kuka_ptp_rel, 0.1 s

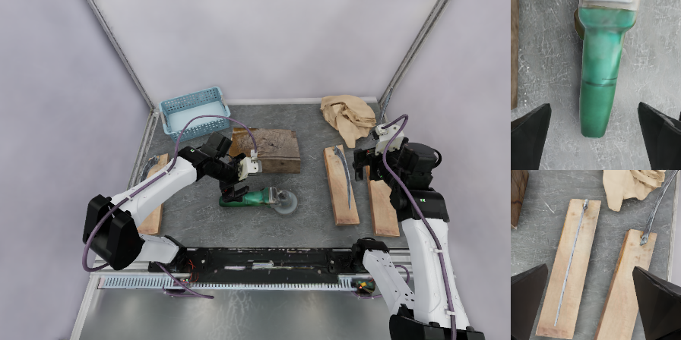R joints -6 43 50 -35 -8 -17, 262 -313 248, 88 7 -47, 17 -97 19, 86. L joints -32 81 61 -45 29 45, 227 91 134, 4 -61 -79, -99 -11 3, 86. Camera -113 13 855, 49 3 -87, 1 -100 -3

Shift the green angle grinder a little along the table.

L: PTP_REL {A1 -0.61, A2 0.67, A3 0.38, A4 -0.29, A5 -0.33, A6 0.66}
